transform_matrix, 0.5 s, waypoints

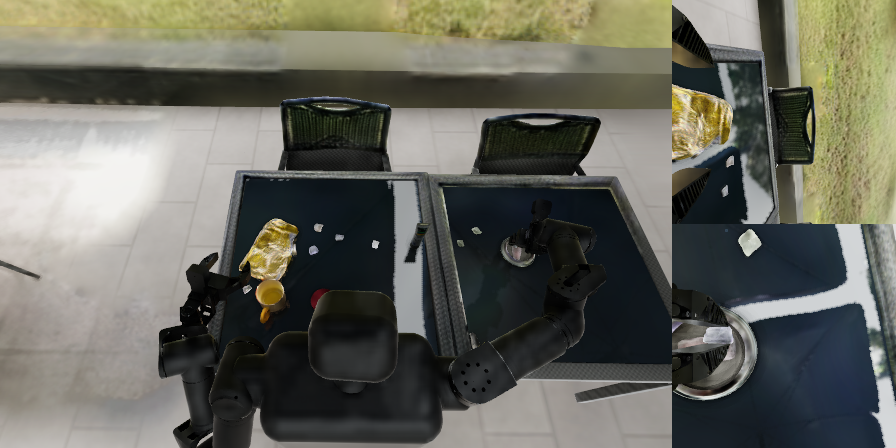R 525 -611 49, 40 -10 -91, -26 -97 -1, 18. L 370 333 229, 92 -26 -30, -27 -96 2, 94. Camera -115 26 1223, 52 1 -86, 1 -100 0
right matrix: 0.881 -0.258 0.397 0.525 -0.238 -0.966 -0.100 -0.611 0.409 -0.006 -0.912 0.049; gripper: 0.018
left matrix: 0.291 -0.267 0.919 0.370 -0.066 -0.964 -0.259 0.333 0.954 0.015 -0.298 0.229; gripper: 0.094

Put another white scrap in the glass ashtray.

right matrix: 0.883 -0.257 0.393 0.525 -0.237 -0.966 -0.101 -0.611 0.406 -0.003 -0.914 0.038; gripper: 0.029
